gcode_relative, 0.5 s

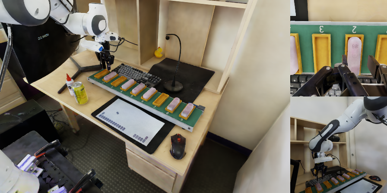R 661 243 134, -3 0 -100, 1 100 0, 40. Camera 86 -468 632, 62 45 -64, 58 -81 -1

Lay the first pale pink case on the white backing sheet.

G91 G1 X2.9 Y0.5 Z-10.1 A0.0 B0.4 C0.3 S39.9
